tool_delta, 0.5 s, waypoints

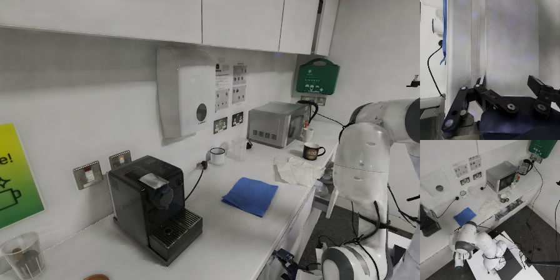R 250 696 532, -37 49 79, 41 85 -34, 88. Camera 590, 0 36 93, 100 0 0

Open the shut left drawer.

R529551429478511489500
